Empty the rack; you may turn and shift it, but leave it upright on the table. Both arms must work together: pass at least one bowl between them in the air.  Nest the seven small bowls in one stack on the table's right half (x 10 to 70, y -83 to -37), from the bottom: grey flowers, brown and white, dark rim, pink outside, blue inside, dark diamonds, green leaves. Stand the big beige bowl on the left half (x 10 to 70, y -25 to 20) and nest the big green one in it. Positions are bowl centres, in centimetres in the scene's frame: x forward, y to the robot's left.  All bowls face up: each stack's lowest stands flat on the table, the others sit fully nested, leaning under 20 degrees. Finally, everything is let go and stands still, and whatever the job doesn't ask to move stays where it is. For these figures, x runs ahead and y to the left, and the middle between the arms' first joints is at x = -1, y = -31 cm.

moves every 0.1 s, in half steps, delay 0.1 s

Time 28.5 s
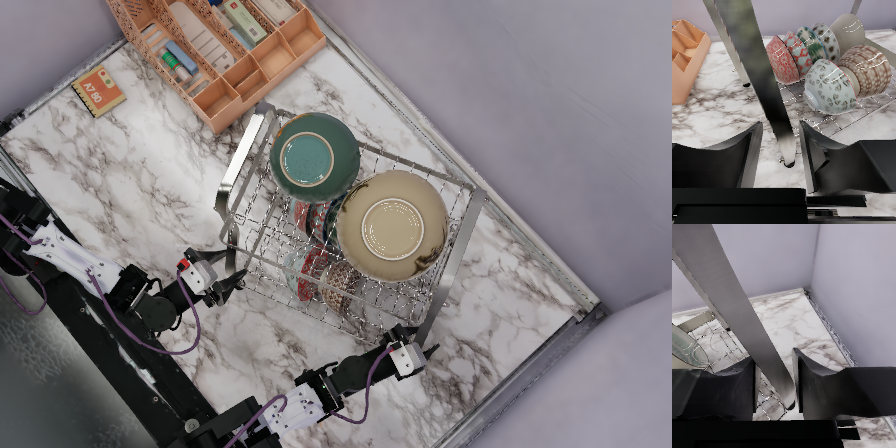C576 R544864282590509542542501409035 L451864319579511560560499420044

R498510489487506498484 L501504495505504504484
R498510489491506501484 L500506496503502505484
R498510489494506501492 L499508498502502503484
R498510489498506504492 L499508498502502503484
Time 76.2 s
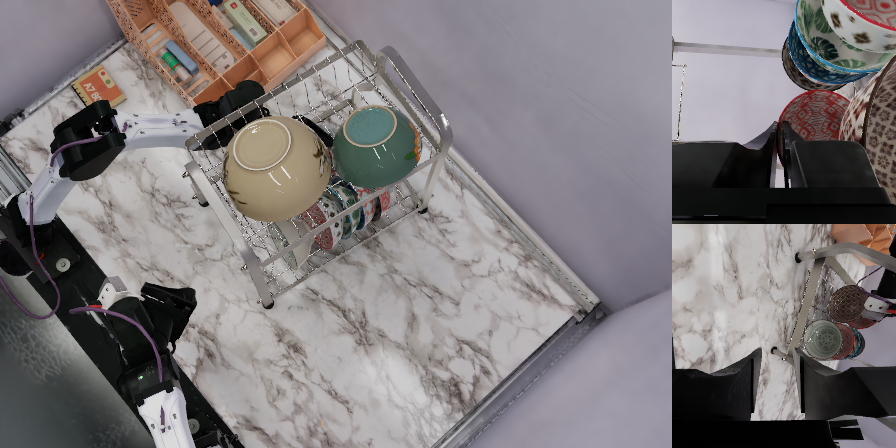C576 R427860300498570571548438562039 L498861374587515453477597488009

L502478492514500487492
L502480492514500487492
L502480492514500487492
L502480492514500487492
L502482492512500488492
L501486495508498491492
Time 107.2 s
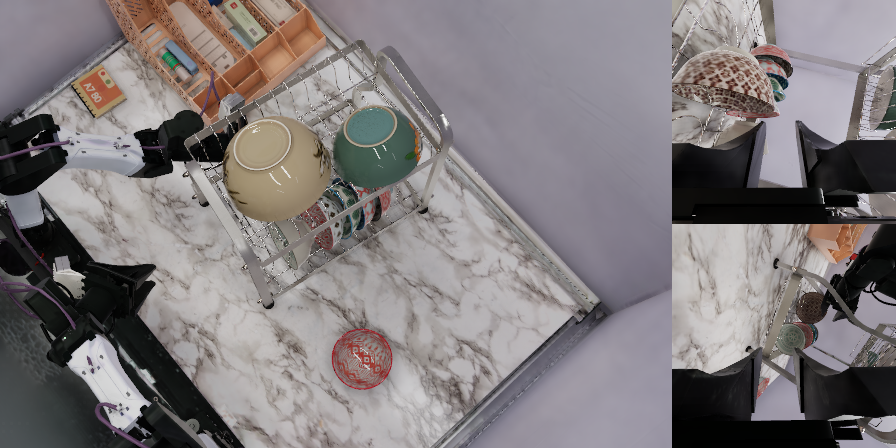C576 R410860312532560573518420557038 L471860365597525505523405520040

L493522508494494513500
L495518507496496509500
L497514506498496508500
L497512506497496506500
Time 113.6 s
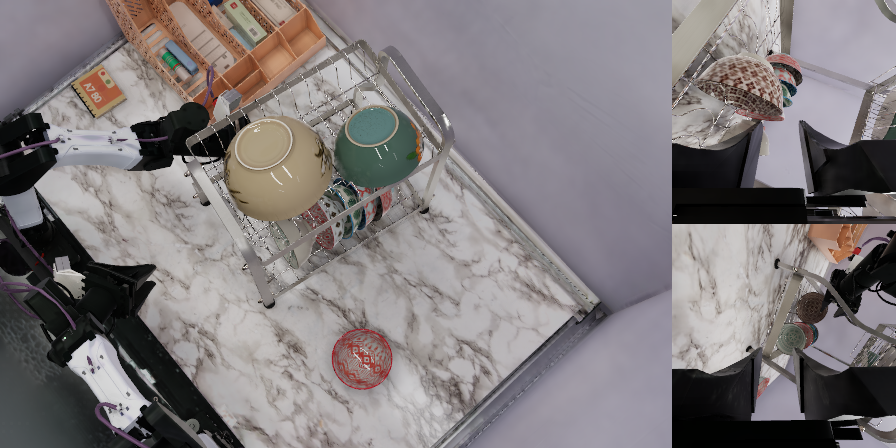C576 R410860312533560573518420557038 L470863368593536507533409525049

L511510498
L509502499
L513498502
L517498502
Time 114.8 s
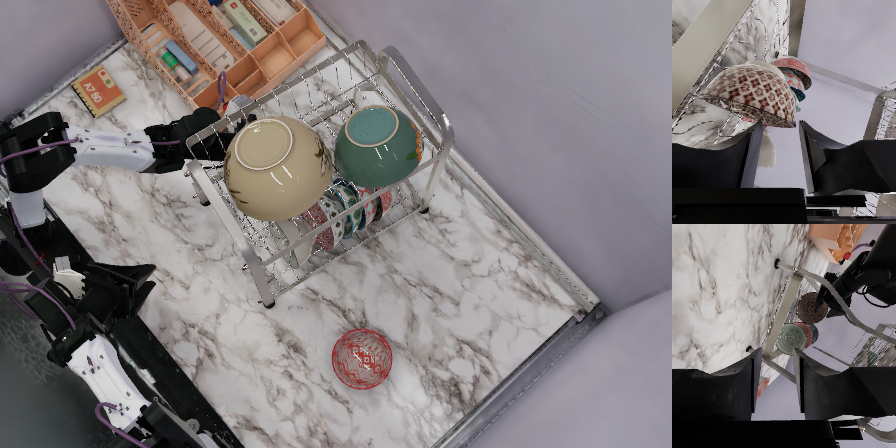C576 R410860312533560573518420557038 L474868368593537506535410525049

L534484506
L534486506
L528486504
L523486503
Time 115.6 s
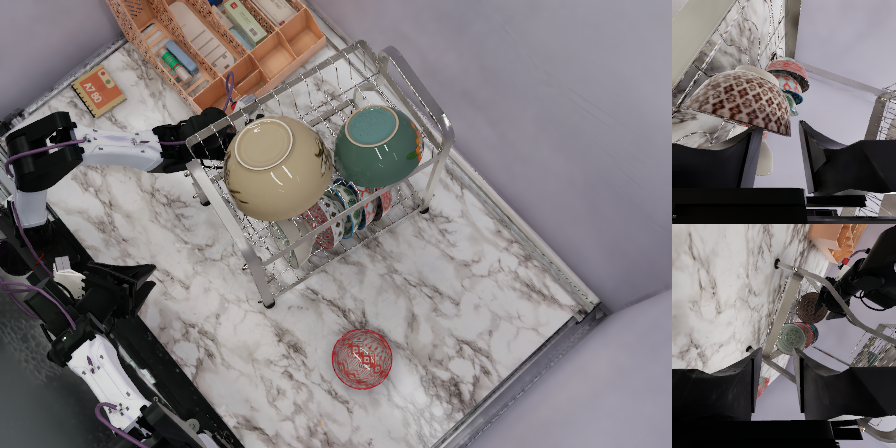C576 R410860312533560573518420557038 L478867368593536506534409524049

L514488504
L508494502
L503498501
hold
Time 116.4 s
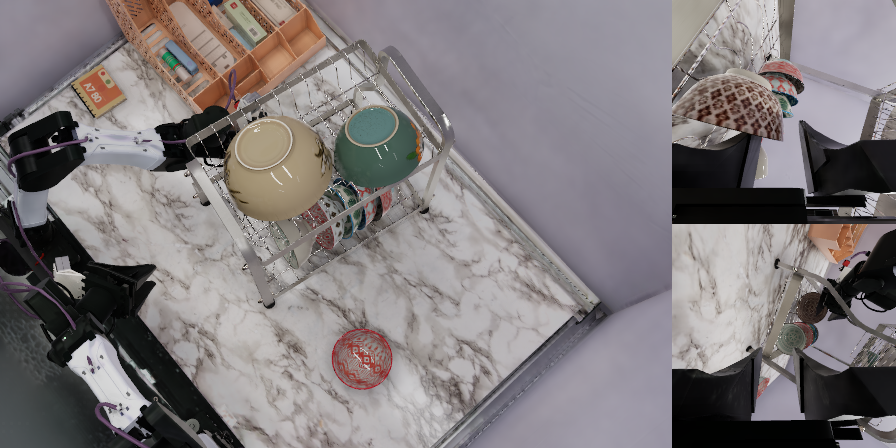C576 R410860312533560573518420557038 L479866368594535506532409525043

L500498500500500500463
L501496502502500499489
L498500501503500501492
L498500501502500499492
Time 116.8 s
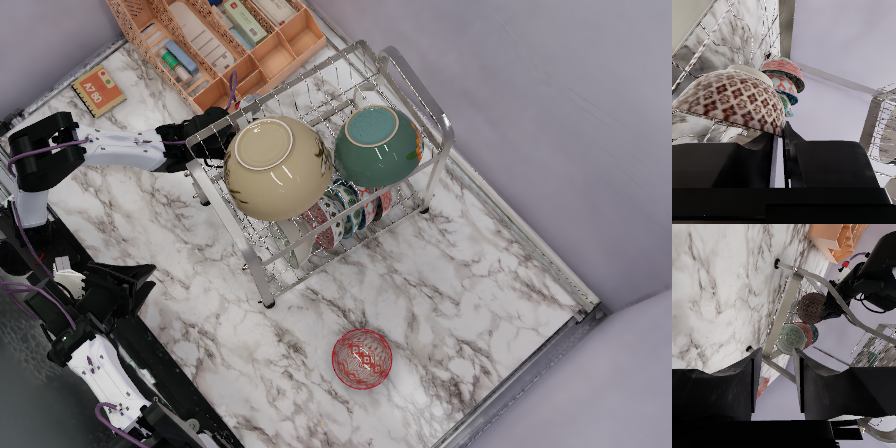C576 R410860312533560573518420557038 L480866368594535506532409526009

L498500501502500499492
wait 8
L498498501502500496492
L497496499505500493492
L497496499509500488492
L497492499510498485492
L498490501512498481492
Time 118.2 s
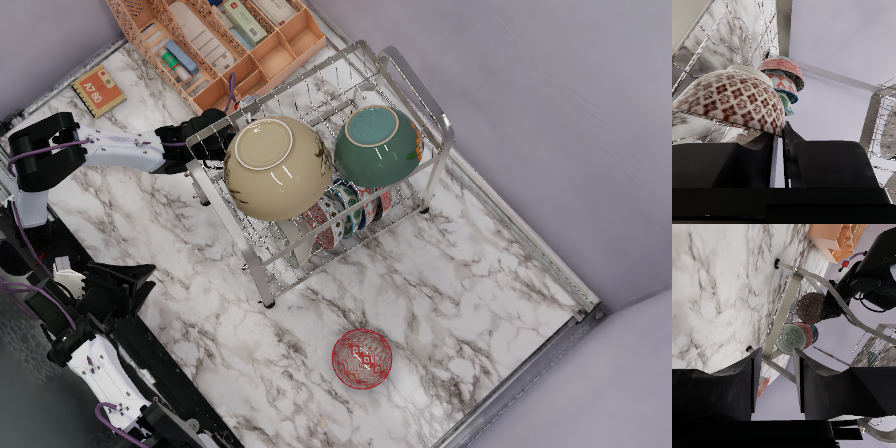C576 R410860312533560573518420557038 L479866367595532506530407523009

L499488503511498480492
L501486502513498479492
L502484503514498476492
L502482503514498476492
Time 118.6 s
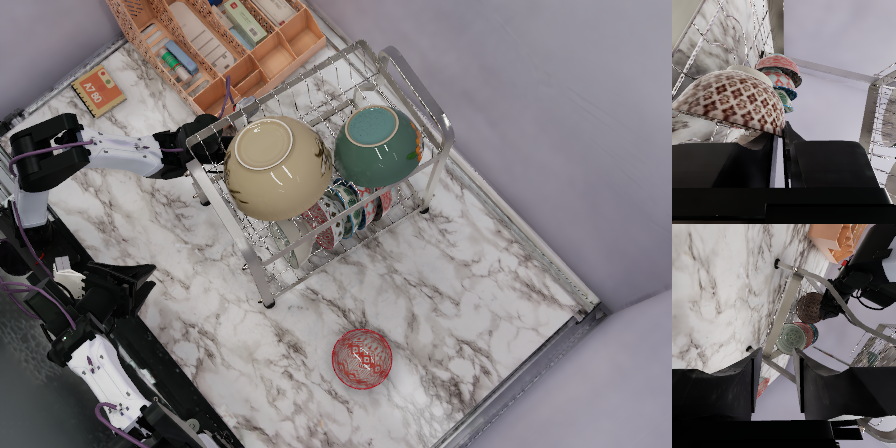C576 R410860312533560573518420557038 L478866366597525506523404518009

L502482503514496476492
L503482505510496481492
L505484504508496486492
L506484506506496490492
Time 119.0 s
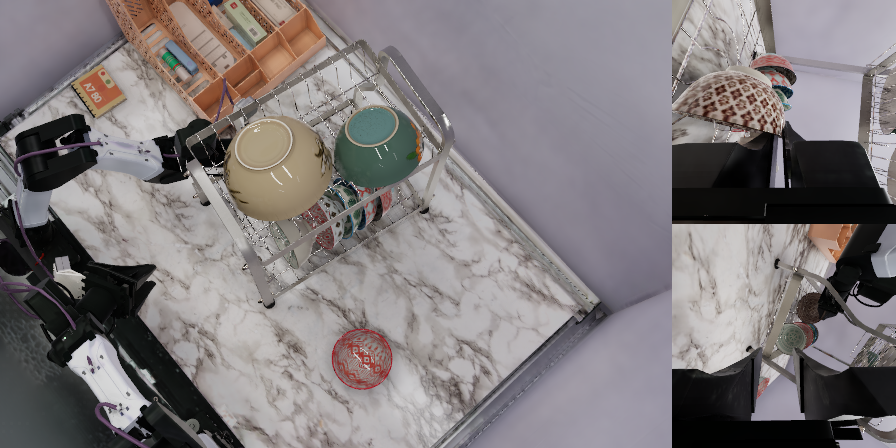C576 R410860312533560573518420557038 L477866366598517507516402514009

L507486508504496491492
L506488506502496492492
L507486508500496493492
L507488508501496495492
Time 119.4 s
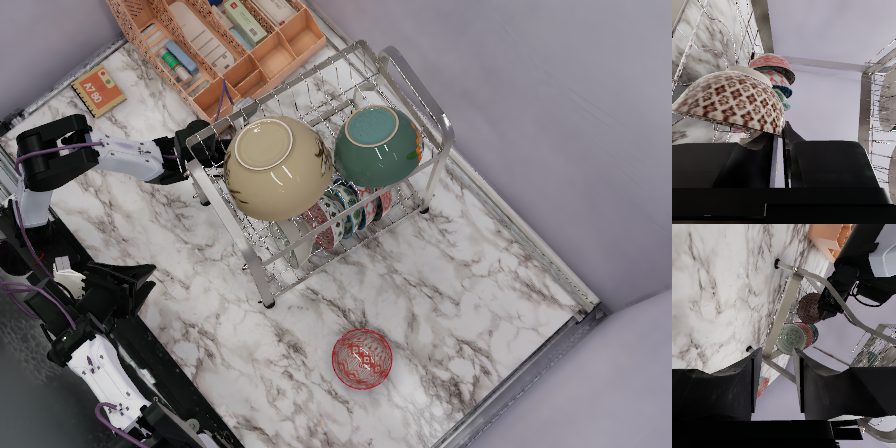C576 R410860312533560573518420557038 L478865366599515507514402512009

L506488506501496495492
L506488506
L506488506
L504488507
L506488506
L506488506
L506488506
L507486508501498495492
L507482508502500492492
L507480508503500489492
L509476508505500488492
L509472508506502487492
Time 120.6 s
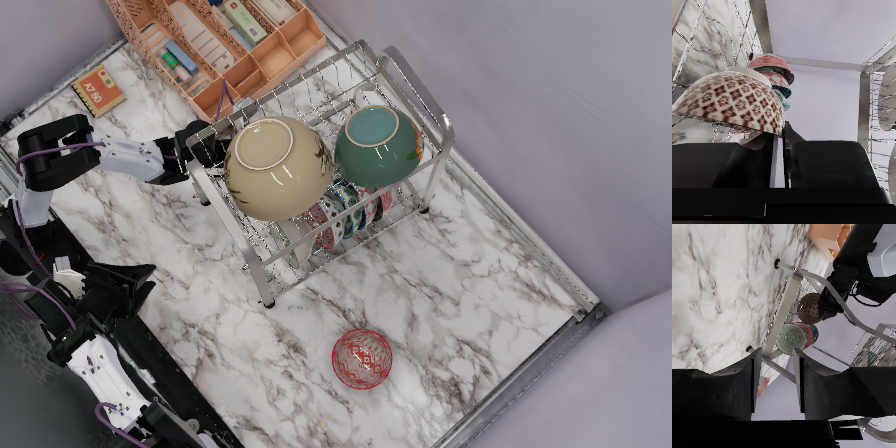C576 R410860312533560573518420557038 L478865366599514508513402512009

L510468510506502487492
L510464510506504487492
L512460509506504487492
L512452509505506485492
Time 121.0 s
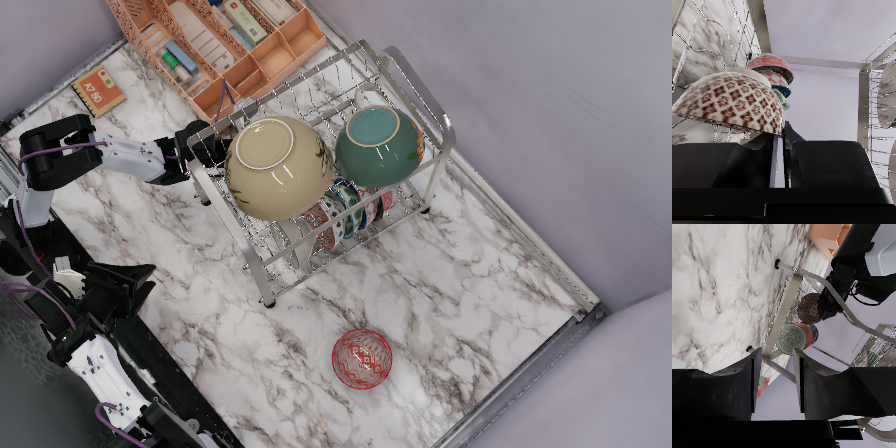C576 R410860312533560573518420557038 L478865366599512507512401511009

L513446511505506485492
L512438509507508484492
L512430509506508483492
L509436508505508485492
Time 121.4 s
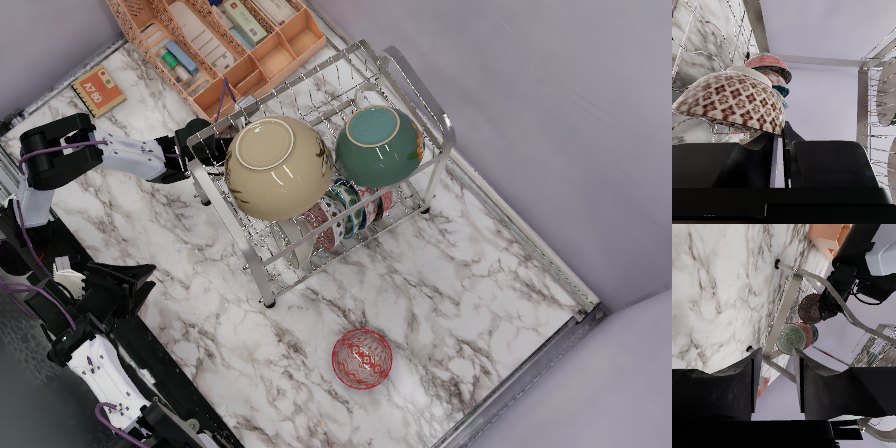C576 R410860312533560573518420557038 L478864367599511506510401509009

L505450504503508489492
L503454498501508490492
L504454495501508490492
L504454495501508490492
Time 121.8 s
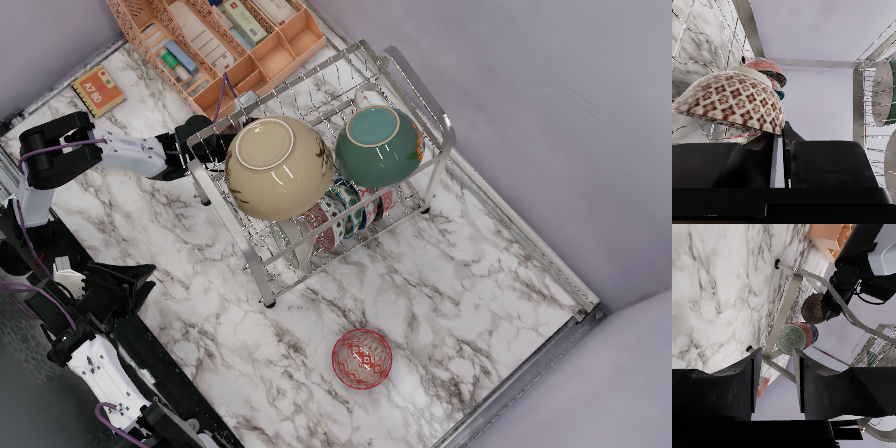C576 R410860312533560573518420557038 L479862368599509507509401508009

L504454495501508490492
L502458496501508490492
L501466497500506493492
L497476499
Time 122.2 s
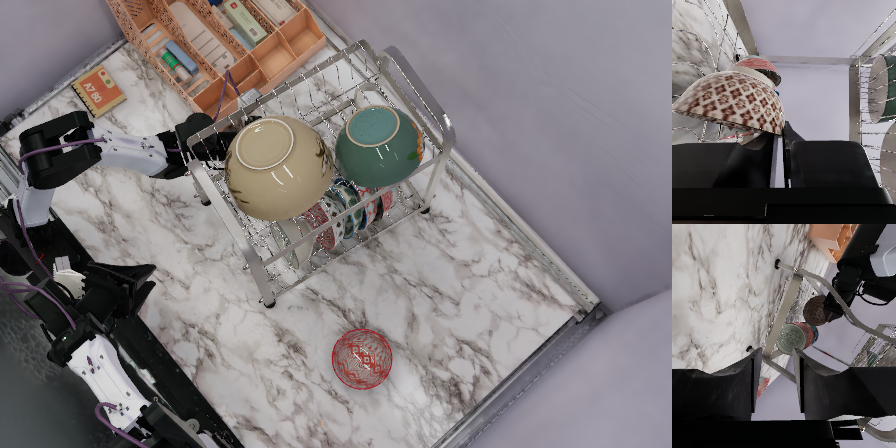C576 R410860312533560573518420557038 L480860368600507504506400507009

L497480499
L497482499
L498482501
L498488501
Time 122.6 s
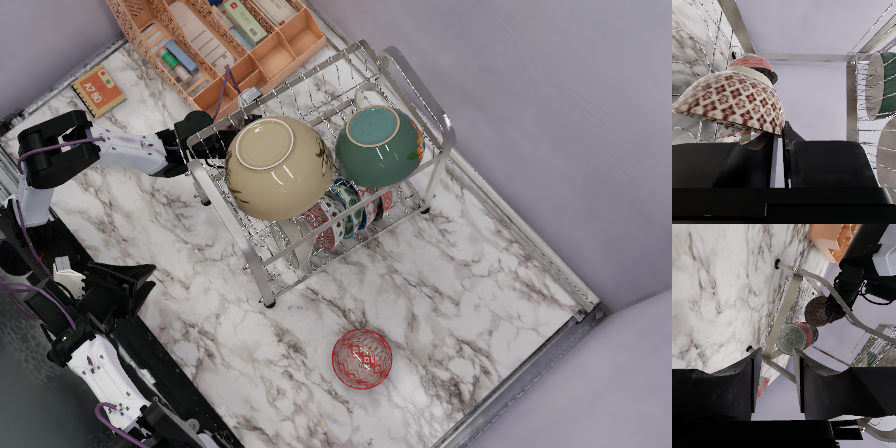C576 R410860312533560573518420557038 L479858367600505502505400507009

L501498502
L501504502
L501506502
L501506502
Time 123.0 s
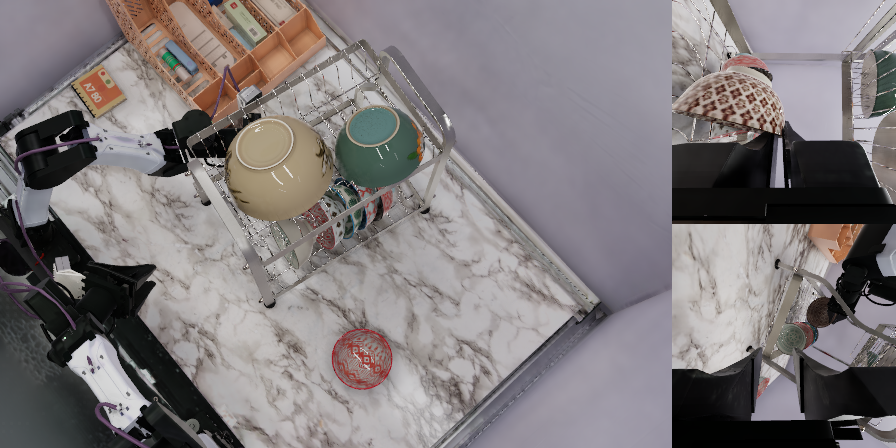C576 R410860312533560573518420557038 L479856367600504502504400507009

L501506502
L501508502
L501506502
L501506502
L501506502
L501506502
L489484497501502502492
L478462494503506501492
L456442507506502506492
L433426520510496510492
L416442530515490517492
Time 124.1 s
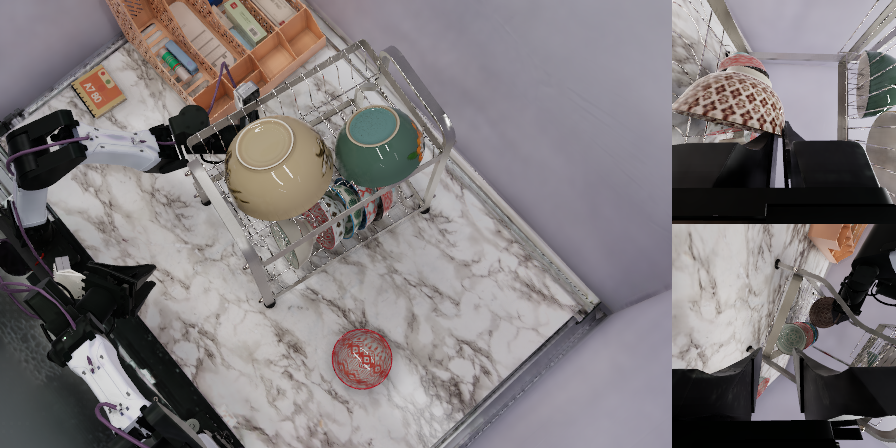C576 R410860312533560573518420557038 L477850369600505503505400507009

L408478533516486528492
L409520530513484539492
L408554526508486546492
L405568523506486550492
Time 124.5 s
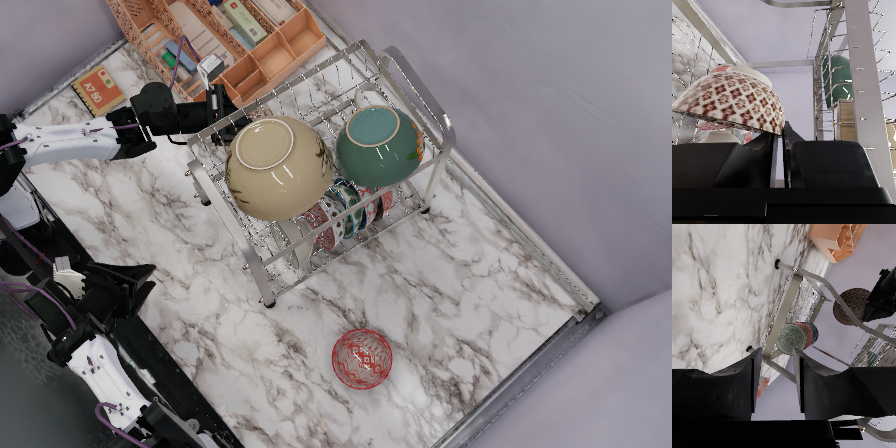C576 R410860312533560573518420557038 L464835374599507510507400499009

L400570523506486550492
L425566514505490541492
L423568508503494540492
L418574502499496542492
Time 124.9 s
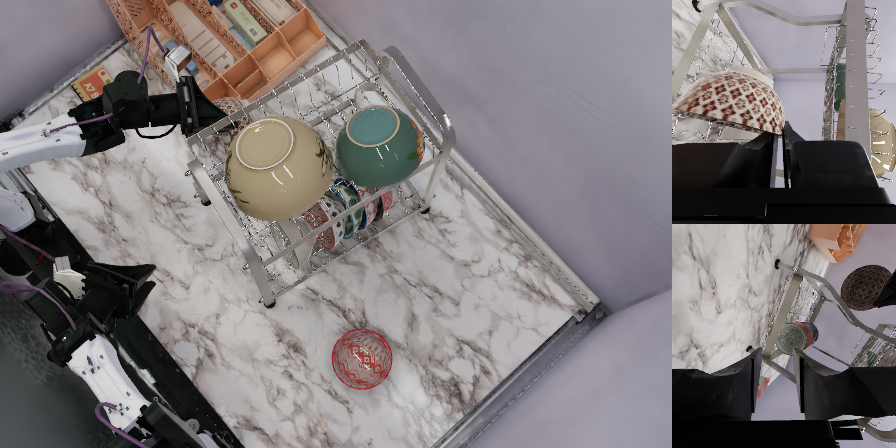C576 R410860312533560573518420557038 L452835379596521519522402496009

L402580502498496548492
L420570498497498539492
L419570484494502538492
L419580473489506541492
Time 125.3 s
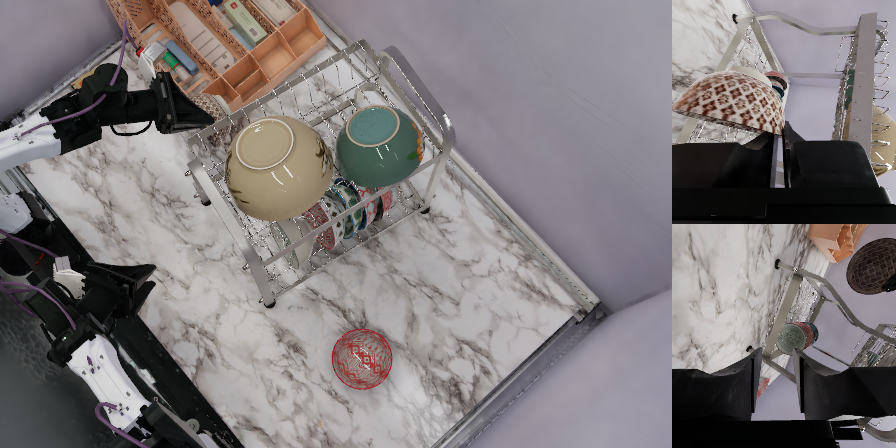C576 R410860312533560573518420557038 L440836381591532524534406496009

L406590469485506546492
L424580473485506539492
L428584456483508538492
L431592441475512537492
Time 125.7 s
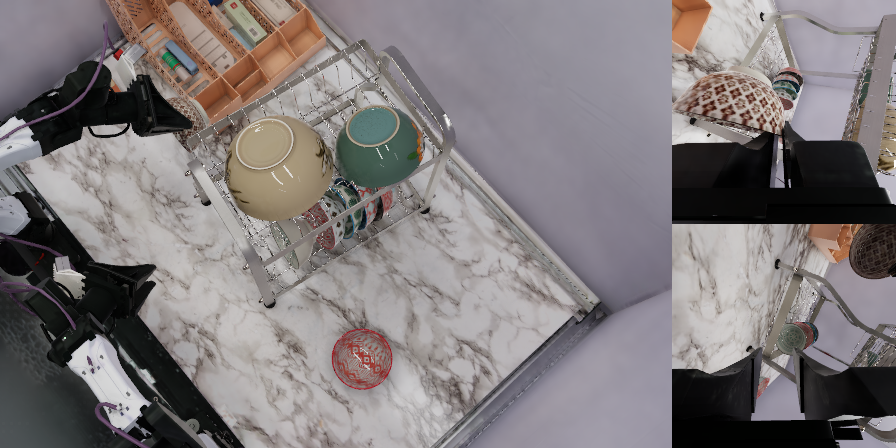C576 R410860312533560573518420557038 L429839380586544525546411499009

L423598431470514540492
L428600419466514541492
L437602412462514538492
L447606406459516538492
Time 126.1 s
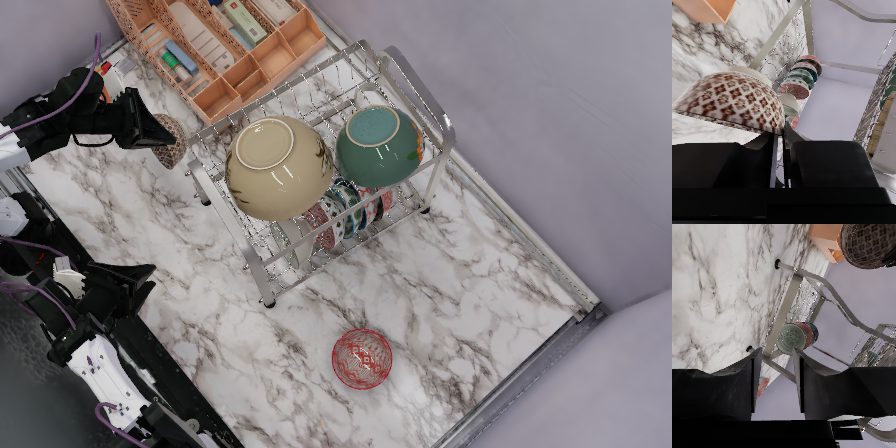C576 R410860312533560573518420557038 L421845374581556520556417505009

L464602394456516535492
L479594385454518532492
L487582390455514526492
L500562393455512522492
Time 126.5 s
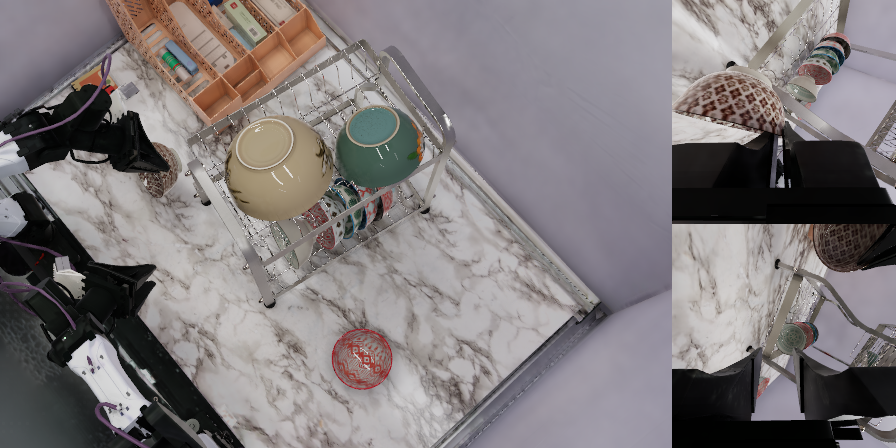C576 R410860312533560573518420557038 L417854362575566506565425512009

L512542398454510517492
L523528401457510513492
L542506393454510508492
L559482391453510502492
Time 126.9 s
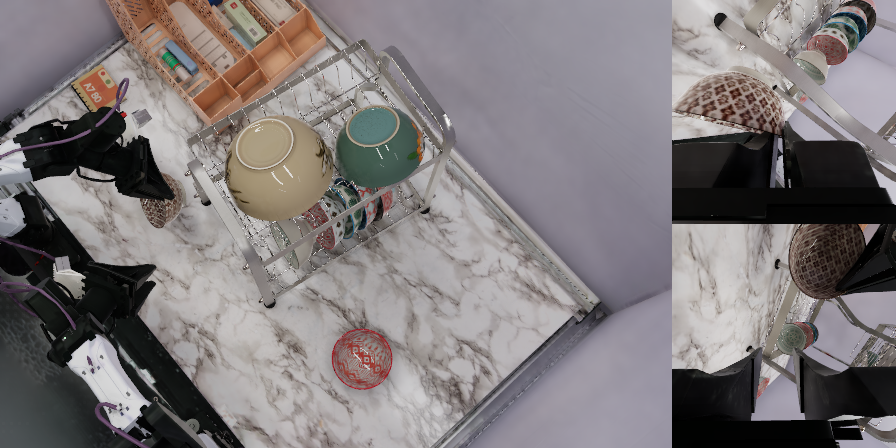C576 R410860312533560573518420557038 L420856349573568492568429519009

L569454388452510498492
L575432390453510495492
L552450423464506498492
L528480453473504502492
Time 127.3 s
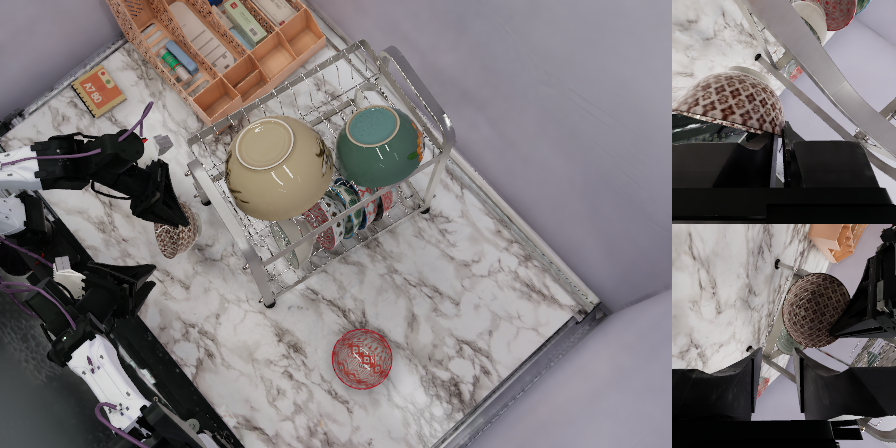C576 R410860312533560573518420557038 L430847333574562477567431528009

L509512479482502508492
L500526488488502512492
L500526488490504510492
L500528488492504509492
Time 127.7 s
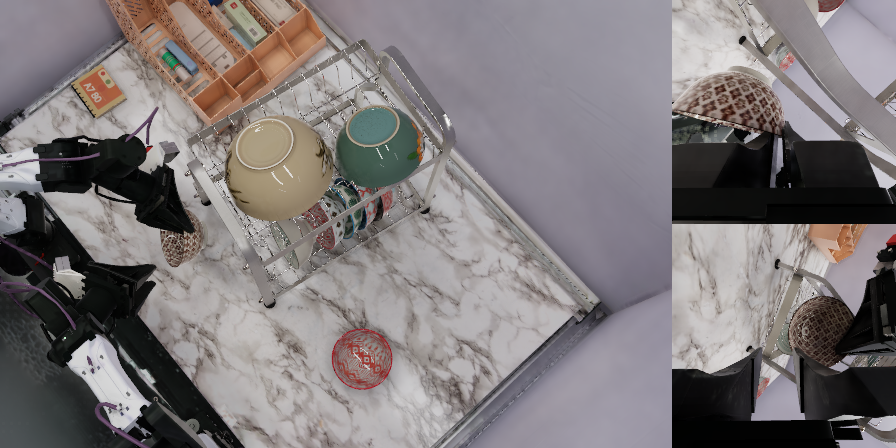C576 R410860312533560573518420557038 L432844330576559473565431532009

L498526489493504508492
L498520492497504506492
L496514493
L494512494
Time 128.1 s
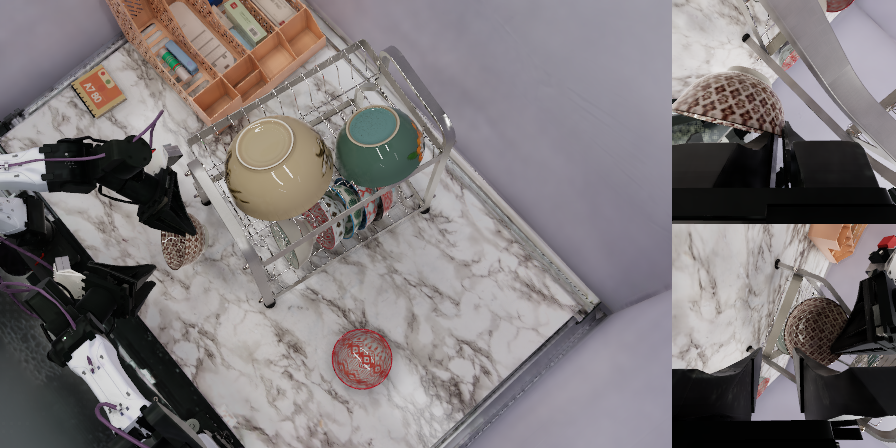C576 R410860312533560573518420557038 L433845329574561471567434533009

L495510496
L495508496
L496506498
L497504499
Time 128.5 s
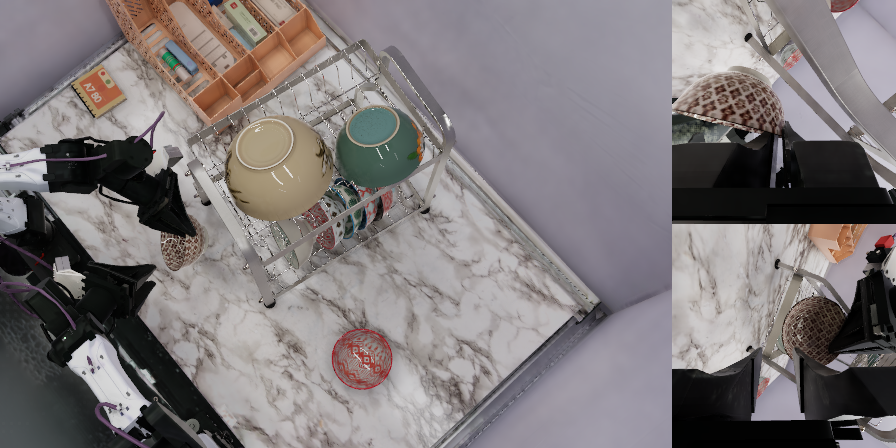C576 R410860312533560573518420557038 L433846329573561470568435534009

L497504499
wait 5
R511508519500502504500
R522516534501502506500
R519518537502500508500
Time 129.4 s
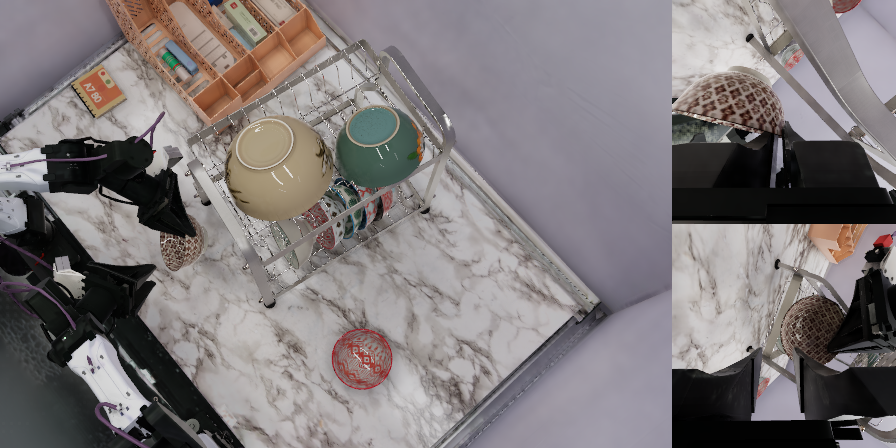C576 R410860312532560573519420557038 L432847329573561470568435534009

R521524536500498507500
R512524532499496505500
R508522530498494504500
R508520525
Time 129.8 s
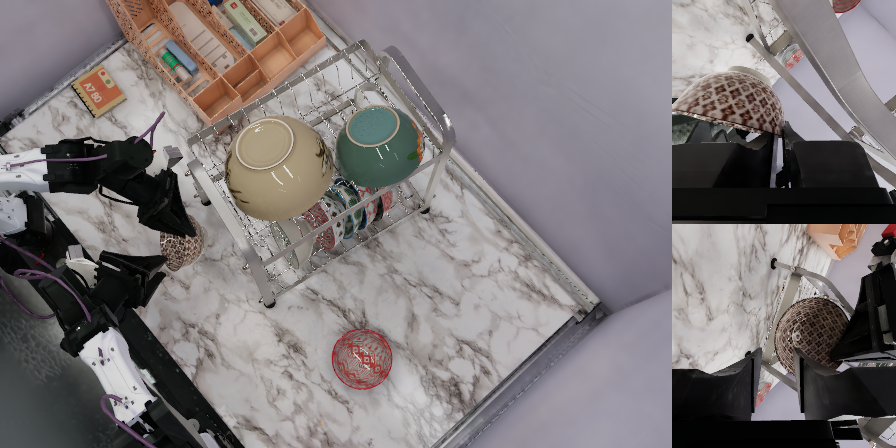C576 R415862317533560573523420556038 L432847329573561470568435533009

R507520519
R506520515
R507520512497496499500
R507520512
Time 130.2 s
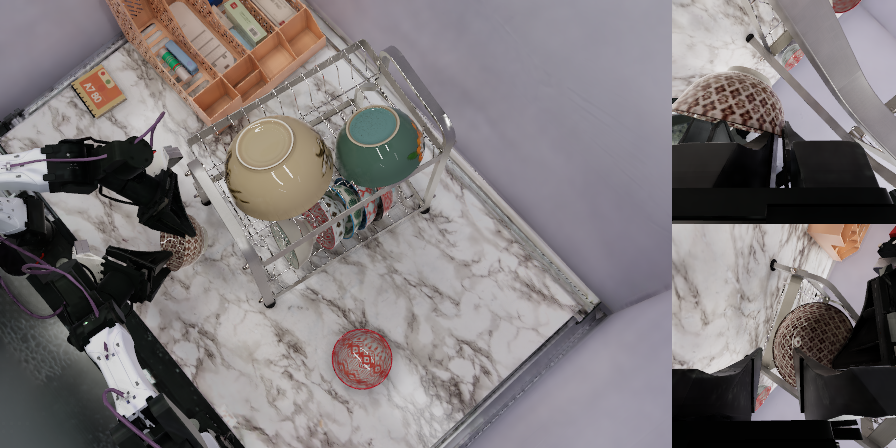C576 R417864319532561573523421556038 L432847329573561470568435533009

R507520512
R506518510496496500500
R505514509
R500510507
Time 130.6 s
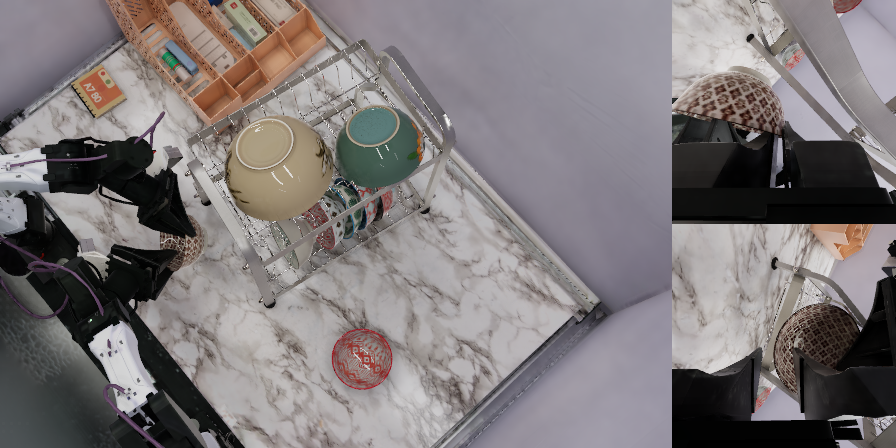C576 R418866320533561572522421557038 L432847329573562470569435533009

R497508506
R497506506
R497506506
R498506504
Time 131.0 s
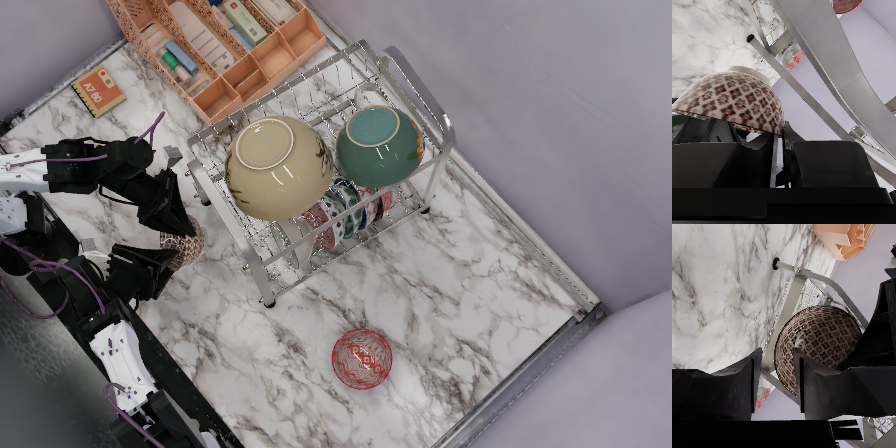C576 R418866320532562572522421558038 L432847329573562470569435533009

R499504503
hold
hold
hold
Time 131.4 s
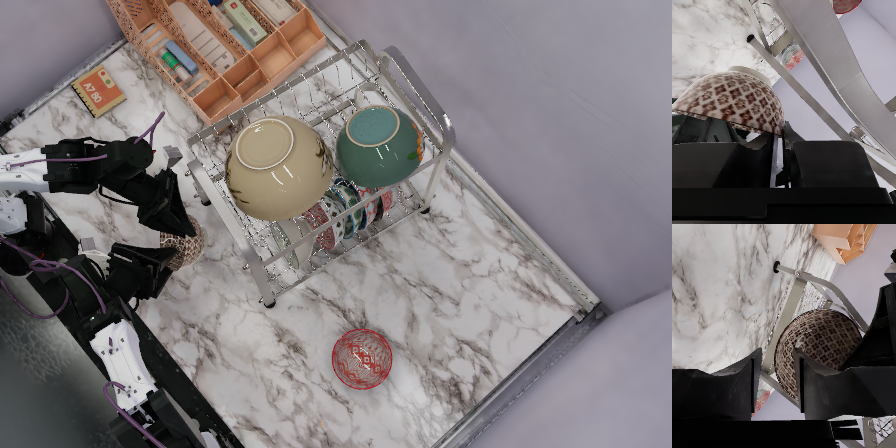C576 R418867321531562572522422558038 L432847329573562470569435533009

hold
R502500499500500500462
R500500500500500500462
R500498500500500500475
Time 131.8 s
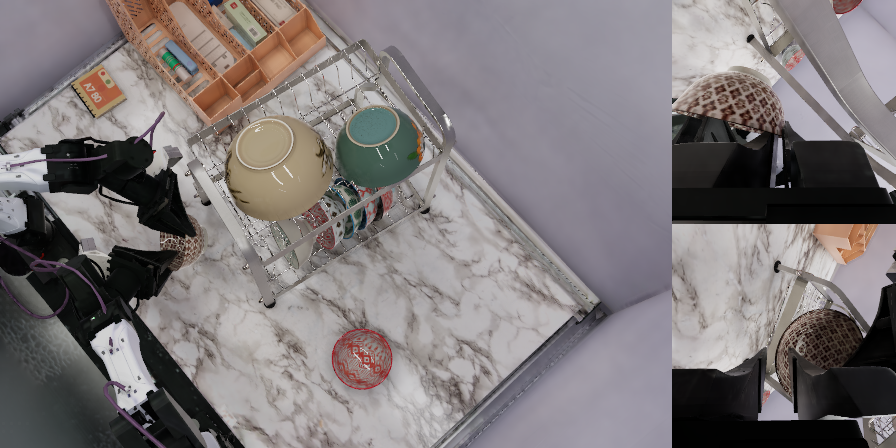C576 R418867321531562572521422559015 L432847329573562470569435533008

L502496499
L502496499
L502496499
L502496499
L502496499
L502496499
L501496497
L501496497
L501496497
L502496499497500499528
L502496499497500499528
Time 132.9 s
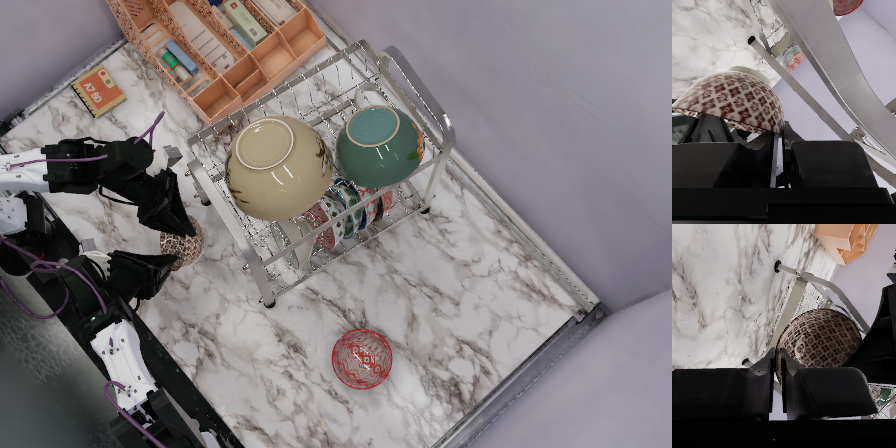C576 R418867321531562572521422559005 L432847329573562471569435533009

L501496497497500499525
R500490504 L499504503
R501488506504500495497 L500510504
R502488508506500494497 L499512505
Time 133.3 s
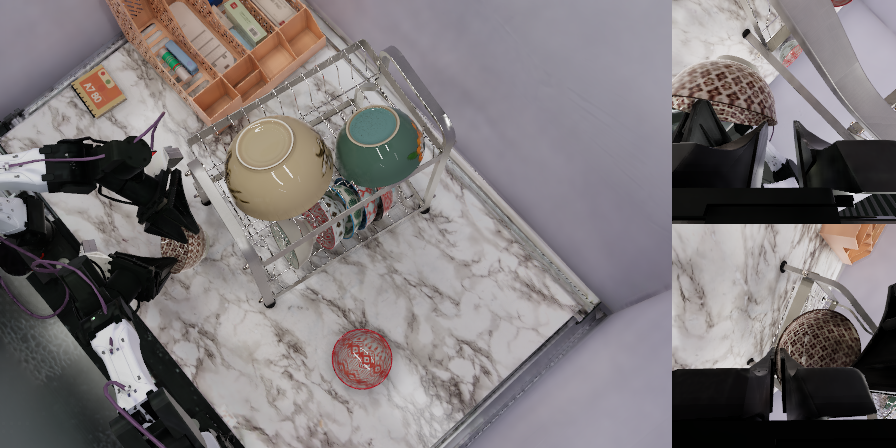C576 R418869320530565570523424560004 L432845328574560469567434533035

R502488508504500495497 L498512504
R501488506505500497497 L499510505
R501488506505500497497 L499510505
R501488506505500497497 L484498512
R501490506 L466484517
R500492504 L456472528509498499500
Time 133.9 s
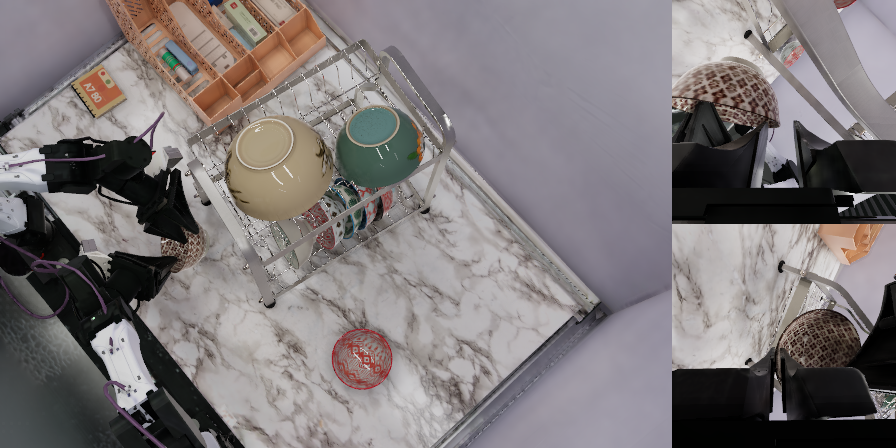C576 R418868320531564571522423560004 L432846329573561469568435534035

R499494503 L450460538516498495500
R507494473499504510497 L456464544524502493500
R515492443496506521497 L461480548532502495500
R523492417494508529497 L465496551534502499500
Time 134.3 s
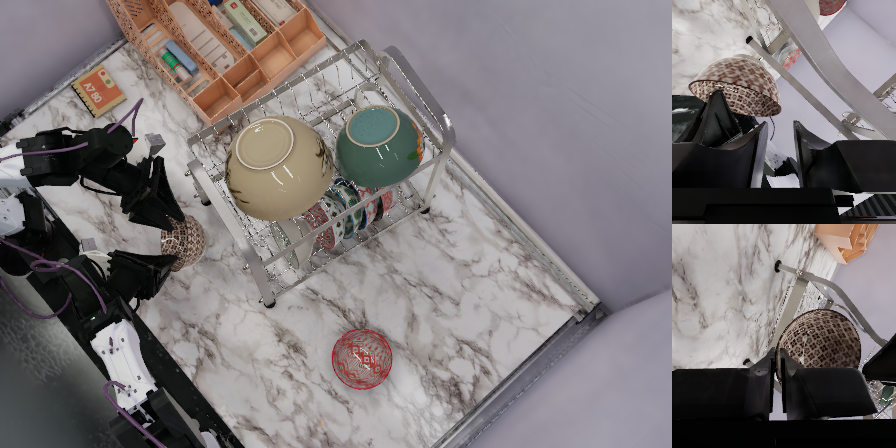C576 R418867321531562572523422558004 L426841334575561475566432532035

R532498396488510535497 L460504555539500503500
R533514386483508538497 L457504562540500505500
R531532382477508536497 L454502568542500505500
R525544404477506527497 L463502552533502504500
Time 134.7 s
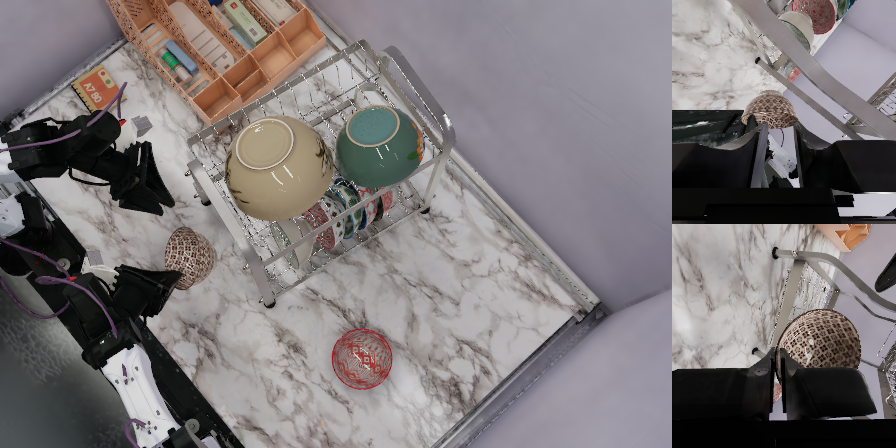C576 R422861310525564573537424554004 L421841342575565486566428522035

R528546405475506528497 L458506552534502506500
R530548404475508528497 L455506554535502508500
R536550391475508533497 L446504566537500508500
R526544406477506527497 L457500553532502507500
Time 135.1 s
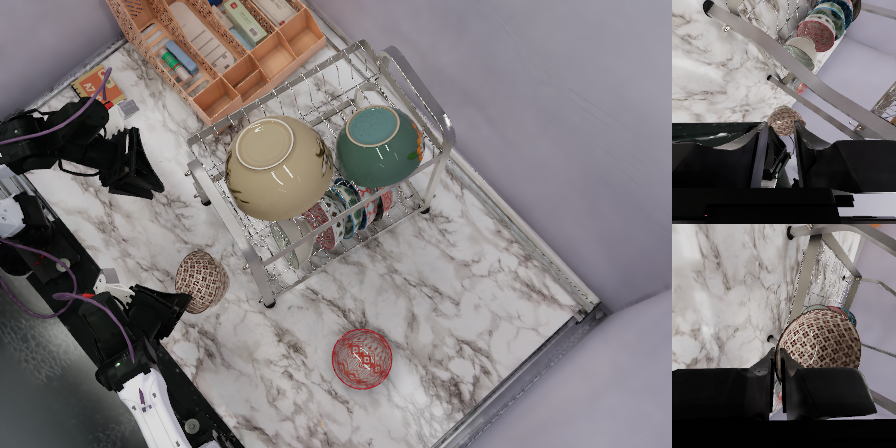C576 R427861299520570569548432555004 L415842350573568496568428512035

R530544408479506528497 L454502552533502509500
R533548409479508528497 L452504553534504510500
R543554399480508533497 L444504567538502510500
R531548415481506527497 L454500552532502507500
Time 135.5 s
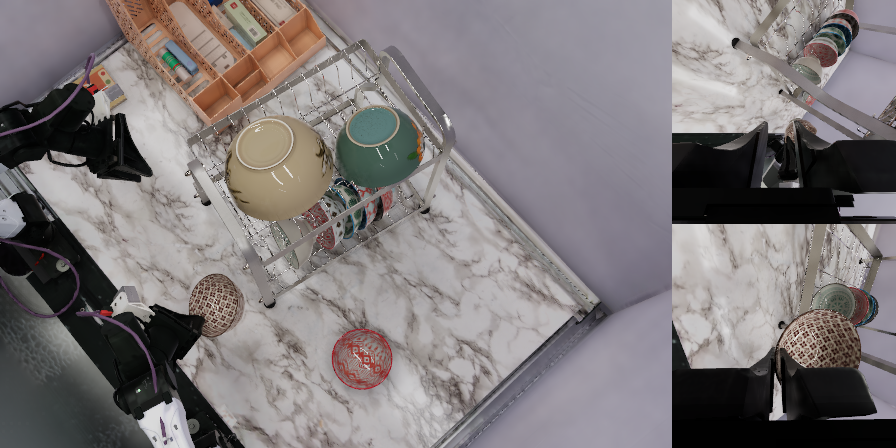C576 R434862289516572567559438553004 L409842359571571507570429503035

R536544426483508526497 L452498553535504508500
R540548433485510525497 L452498556537504508500
R546554436485510525497 L448498565540502509500
R557546446487514521497 L446496571543502510500
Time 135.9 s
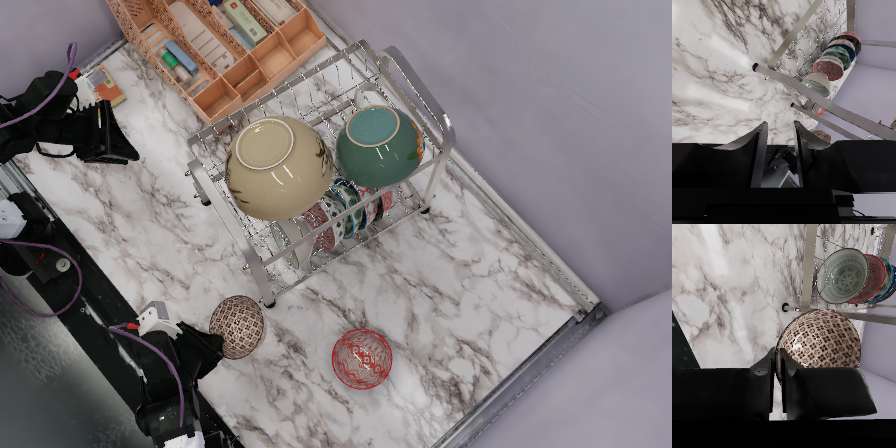C576 R444862280515573567571445544004 L402842367568571518573432495035

R554532466490512519497 L447494568544504509500
R550528482491512517497 L450494566543504510500
R551526491491510517497 L451494563541504511500
R551520500493506516497 L452496560542504513500
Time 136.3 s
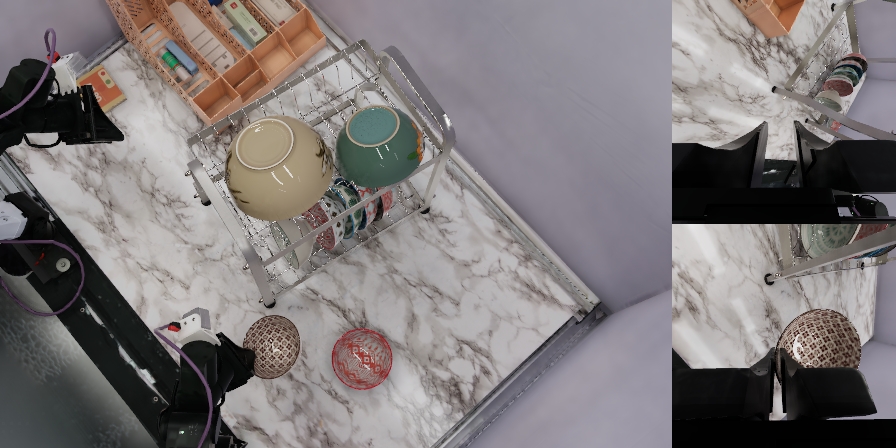C576 R458863274524573563580448530004 L394842377565569532576436485035

R558514508496508516497 L451496563542502513500
R535506517502500515497 L465496548534504510500
R537496527508496518497 L479498531523504508500
R542492533515496521497 L493504516515506505500
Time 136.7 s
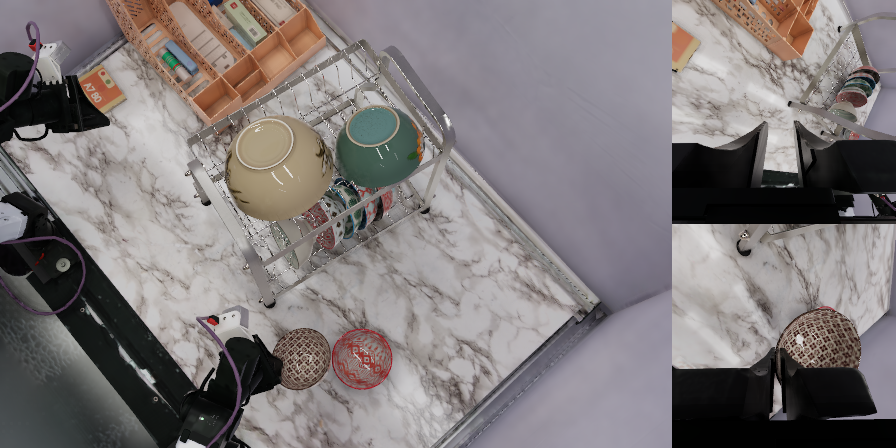C576 R470866271530579554585452522004 L388841384561567543579443476035

R560494532515502526497 L496504514508504502500
R542496533515498521497 L498504513507502500500
R537500536520492526497 L497504511
R534502538523490528497 L500506507
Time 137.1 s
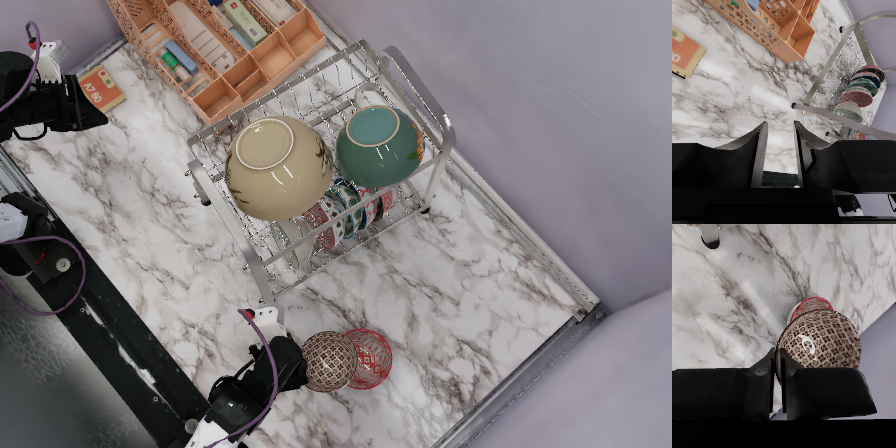C576 R482867271529581550590459513004 L387841385561566544579445473035

R543496538529492530497 L500506504
R537496536526492524497
R519498537527488523497
R509494536529486522497
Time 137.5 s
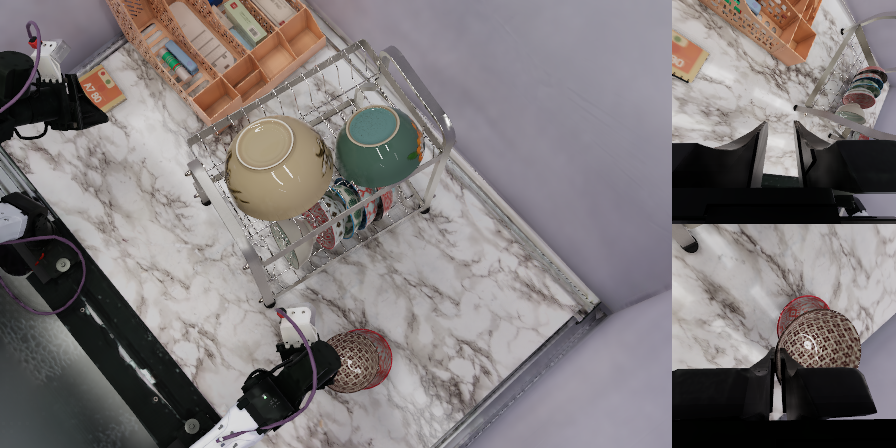C576 R491868271524582551594467507004 L387842386561565545579446472035

R507494533531488521497
R505496532528488521497
R498494532527488519497
R494492534526488517497
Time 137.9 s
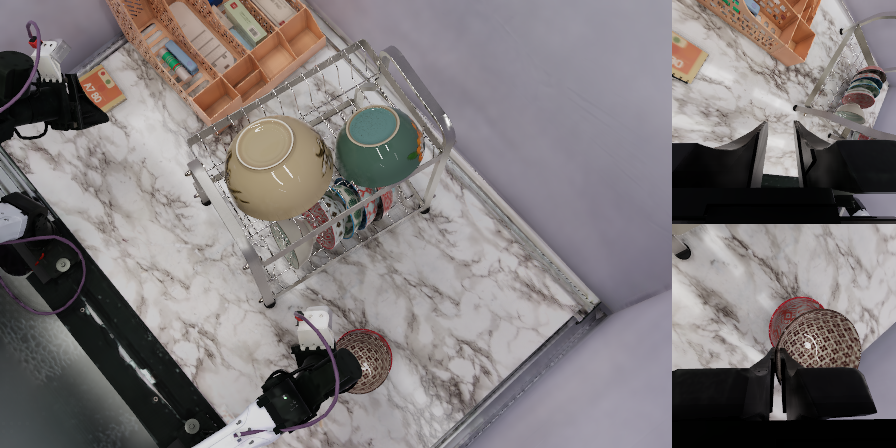C576 R496870272520581555596474504004 L387842386561565545579445471035

R496490533525488515497
R495490531525488515497
R495490531525488515497
R488490530524488514497
